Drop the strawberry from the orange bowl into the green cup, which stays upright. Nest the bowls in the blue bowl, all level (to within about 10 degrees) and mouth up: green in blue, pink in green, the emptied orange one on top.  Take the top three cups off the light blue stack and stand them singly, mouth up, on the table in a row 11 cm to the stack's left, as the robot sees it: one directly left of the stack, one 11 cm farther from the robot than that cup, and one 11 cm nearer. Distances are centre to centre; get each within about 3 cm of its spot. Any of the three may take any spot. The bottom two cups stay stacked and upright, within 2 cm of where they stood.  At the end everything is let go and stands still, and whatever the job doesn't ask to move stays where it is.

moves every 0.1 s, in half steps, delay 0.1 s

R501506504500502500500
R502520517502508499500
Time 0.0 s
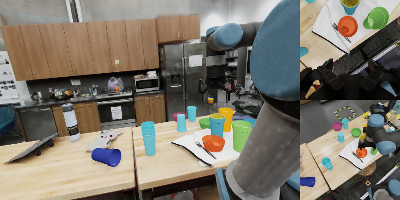C514 R571550410499600497590499457085

R506544534505516496500
R508570549508526493500
R508592559509534492500
R505606561509540492500
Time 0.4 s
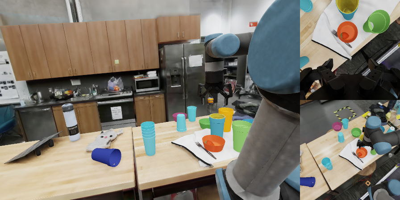C514 R572560418503600502583499444085

R504618560511542491500
R503626553512546492500
R501628544515546493500
R501626531516548497500
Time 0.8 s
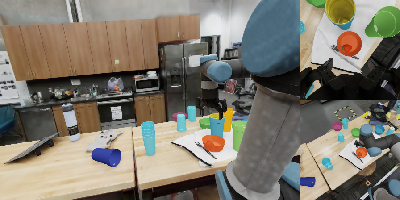C514 R573581429509599509564501423085

R497618518516546497500
R497608508514542498500
R494592500514536498500
R496576493513530500500
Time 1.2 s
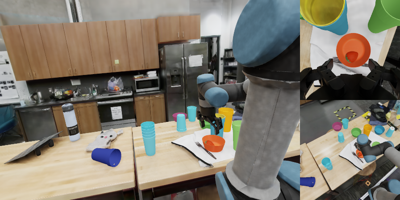C514 R573600432514598516541510409085

R496558490510524499500
R498538491504516499500
R498520494500506500500
R498508494
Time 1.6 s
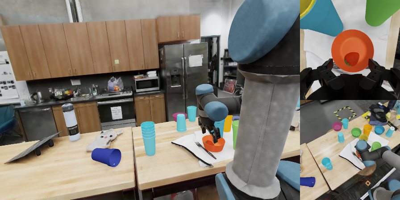C514 R573607432516597520530514406085

R498506494
R500504494
R500504494
R499504496
R500504497
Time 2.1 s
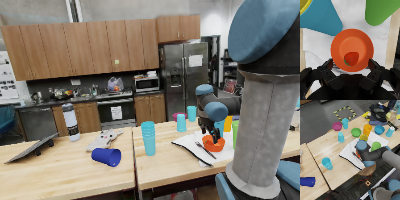C514 R573607431516597519530514406085

hold
hold
hold
hold
R499502498500500500471
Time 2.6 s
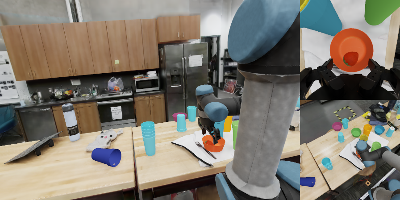C514 R573607431516597519530514406085

R496506498500500500471
R498516501500500500471
R501526504500500500487
R505532506
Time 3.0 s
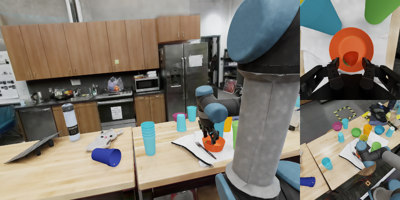C514 R572610431516597519530514406056

R505534506
R505532506
R504524505
R504516505
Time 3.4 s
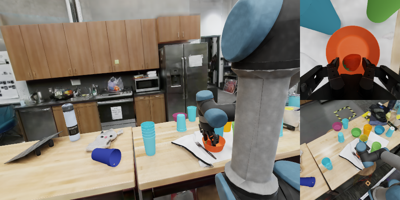C514 R573615433516597519530514406056

R504514502
R503512500
R502510499
R500506497498502501460
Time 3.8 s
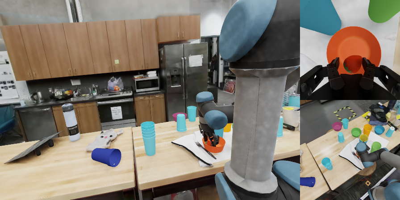C514 R574616433516597520530514406056

R500506497498502501460
R499504496497500500460
R500502497498500501460
R500490497498500501460
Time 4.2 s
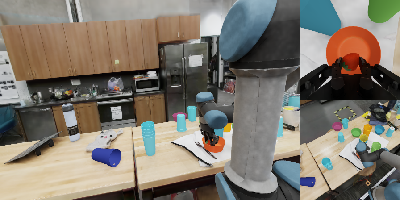C514 R574616433516597519530514406040

R499478496500500500461
R499468498500500500461
R500466500
R500464503
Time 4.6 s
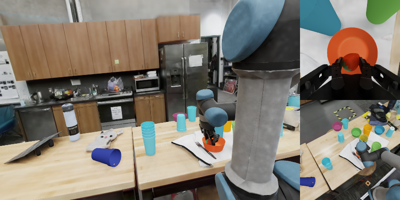C514 R574612432516597519530514406039

R500464503
R500464503
R500476503
R500488503
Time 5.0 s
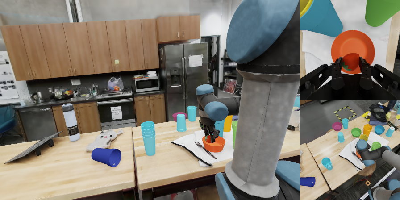C514 R574606432516597519530513406039

R500496503
R500496503
R500496503
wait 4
R507492502498502501490
R522470504496506501490
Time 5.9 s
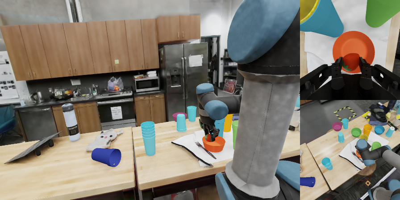C514 R574606433516597519530514406039

R544440505493510504490
R564412500491514505490
R575394489491518508490
R574386479491518508490
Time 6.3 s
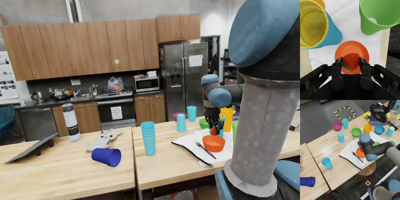C514 R583592433514598513522509403039

R565392468494518508490
R551410467495514507490
R533442474495510504490
R515474490
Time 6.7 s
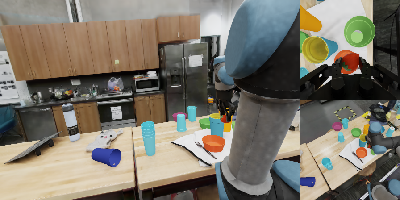C514 R593575427510599508512506401039

R506494498
hold
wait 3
R508502501498498501490
R530506501495492504490
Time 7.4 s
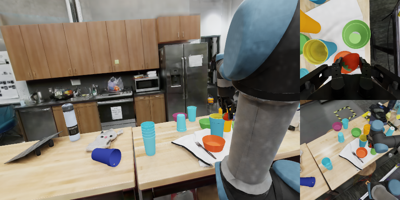C514 R594574427510599507512506401039

R558510500491486508490
R580514497489482512490
R584514493489480512490
R573512493492482512490
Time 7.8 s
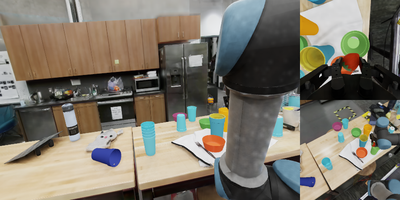C514 R606576426504600502522501402039

R550508494495486510490
R524504498498494504490
R507502499
hold
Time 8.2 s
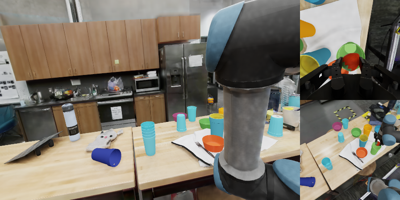C514 R612577426501600500527500404039

hold
hold
R500512500
R500522500
R500530500
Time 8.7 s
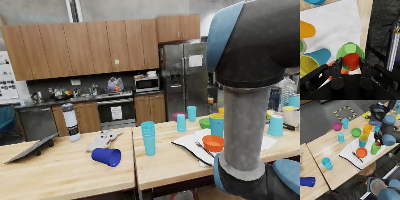C514 R613578426501600500527500404039

R499528498
R499526498
R499520498
R500514500498500501521
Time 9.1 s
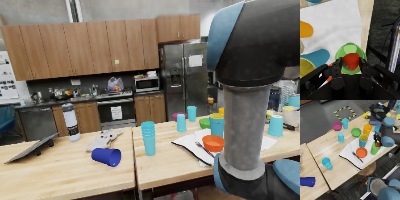C514 R612583425501600500527500404039

R500508500498500501521
R500504500500500500521
R500500500500500500515
R500490500
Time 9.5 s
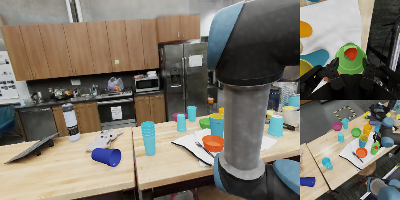C514 R612583426500600500527500404060

R500478500
R500470500500500500472
R500466500500500500472
R500466500502500499473
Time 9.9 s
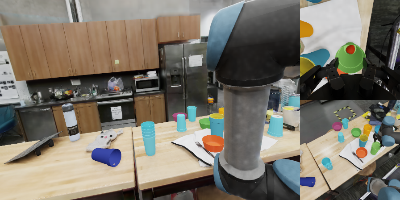C514 R612579425500600499527499404044

R501476502502500499488
R500488500
R500496500
hold
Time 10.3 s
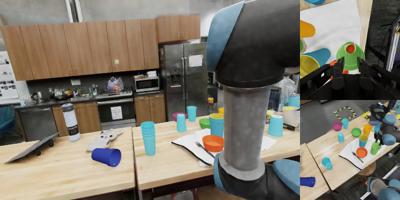C514 R612577425500600500527500404032

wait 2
R501496510500496500500
R500492534497488500500
R497488574495476497500
R489488613492464494500
R477496644489456491500
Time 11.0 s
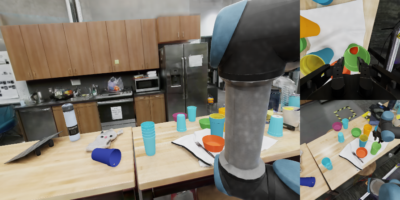C514 R612575436502600497539497408032

R459510667487450490500
R440528678487446490500
R422544679488446489500
R408558663488448489500
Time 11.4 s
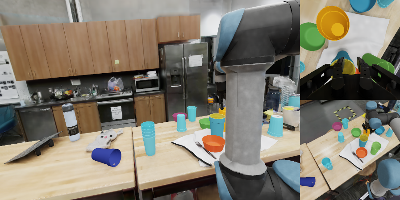C514 R603578468510599491566487426032

R406562639489456491500
R416556604492464494500
R441538564496478495500
R471520528497490497500
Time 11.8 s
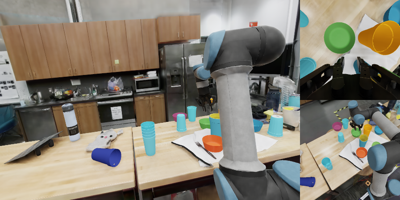C514 R588587488517598490580480444032

R492508507
R498504501
R497504500
R497504500
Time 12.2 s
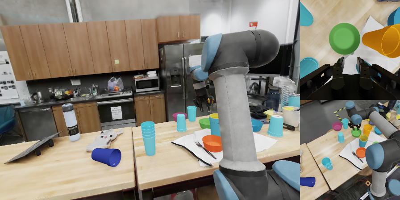C514 R588588489518598489581479445032

R497504500
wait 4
R490520522499494498500
R471564567496480495500
R451608606493468492500
R452604597495468494500
R472558550497482497500
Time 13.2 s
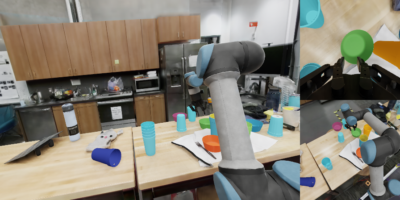C514 R581603504523597489587474459032

R493514514
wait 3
R503508500
R506520500
R509528498
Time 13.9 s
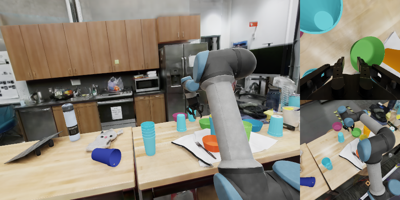C514 R580607505524597490588474461032

R510530496
R510528496
R509520498
R509516498
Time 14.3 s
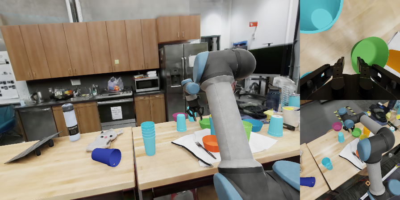C514 R580611505524597490589474461032

R510516496
R509516498
R507510496
R506504498497502500468
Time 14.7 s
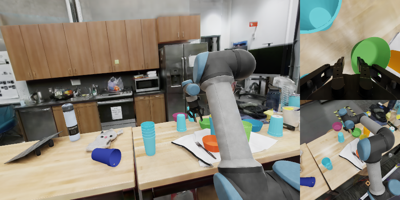C514 R581612505524597490589474461032

R506502498497502500468
R506500500500502500469
R504500499500502500484
R504488499
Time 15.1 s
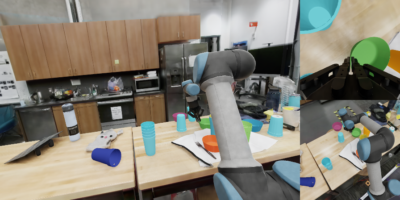C514 R581612505524597490588474461004

R504476499
R506468500
R506466500
R506466500
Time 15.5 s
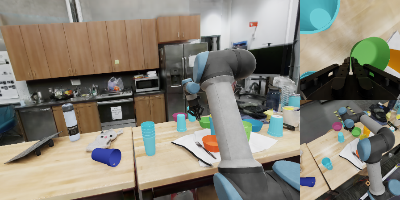C514 R581608505524597489588474461004

R506476500
R506486500
R506494500
R506494500
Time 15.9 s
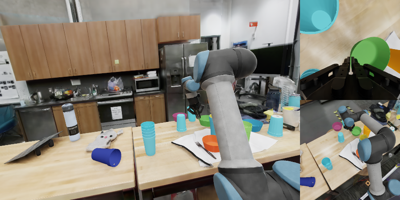C514 R581606505524597489588474461004

R503496500
hold
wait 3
R504488507
R515462524
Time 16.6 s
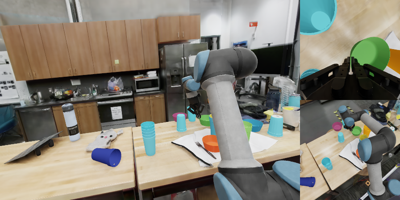C514 R581605505524597489588474460004

R529424546500502500496
R544390560500504500496
R554368559500506500496
R559358550500506500496
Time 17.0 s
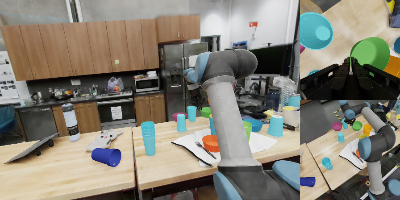C514 R588585514523597489587474458004

R557360535498506501496
R551374519497506500496
R541402507
R527442501
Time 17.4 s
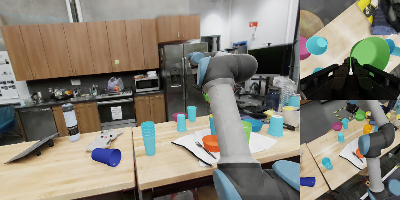C514 R598560518523597488585474455004

R513482502
R504504502
R500512503
R501510502
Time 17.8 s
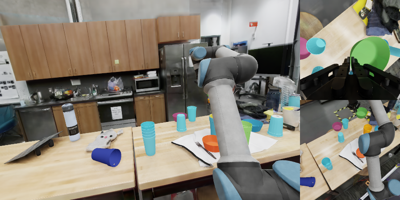C514 R599557518523597488585474455004

R501510502
R501510502
R498508501
R498506501
hold
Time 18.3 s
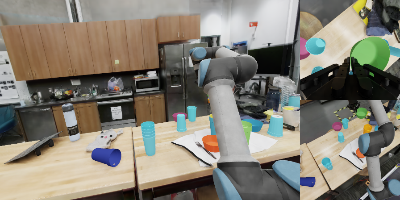C514 R599558519523597488585474455004

hold
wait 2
R510506499500502500496
R536522496500506500496
R573546487500510500496
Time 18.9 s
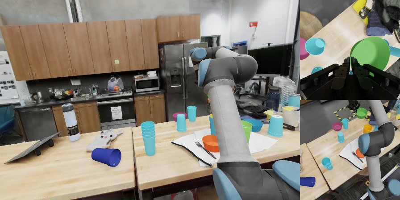C514 R601560519523596487585474454004

R608566475501516502496
R634580459503518500496
R645592441502522499496
R648598423502522499496
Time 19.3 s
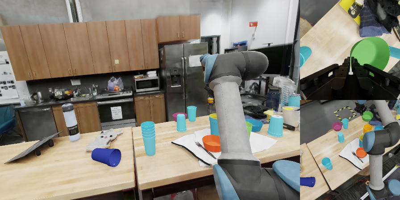C514 R623575512521597485580474445004

R639596410500522500496
R622590403501520502496
R596576406502518499496
R571558420502514499496
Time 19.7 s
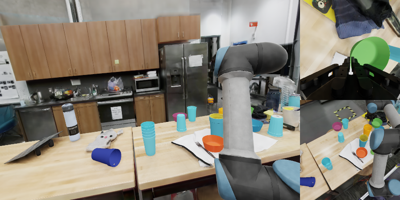C514 R645594496519597482572474436004

R544532447502508499496
R522508476
R506494495
R503490500
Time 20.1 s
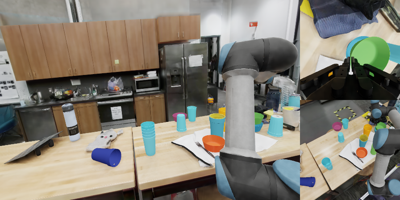C514 R650599489519596481570474433004

R502492499
R502492499
R500494500
R501496502
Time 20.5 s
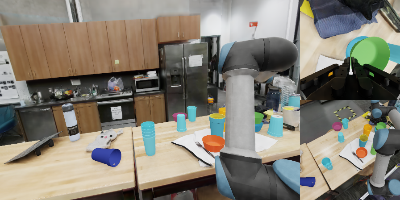C514 R651598489519597482570474433004

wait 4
R500512500
R500524500
R500534500
R499534498
R499534498
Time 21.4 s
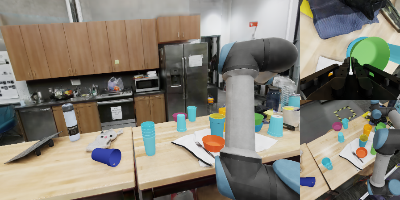C514 R651602489519597482570474433004

R499532498
R499528498
R499524498
R499524498
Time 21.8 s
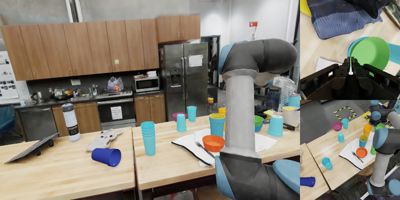C514 R651605489519597483570474433004

R499518498498500501528
R499512498498500501528
R496498501498500501528
R495486504500500500516
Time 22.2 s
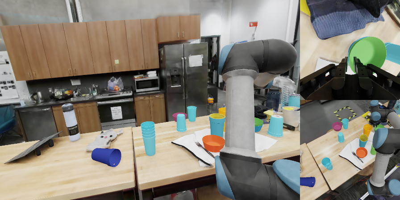C514 R651606489519597482570474433029

R494476505
R493472504
R493470504
R494480502
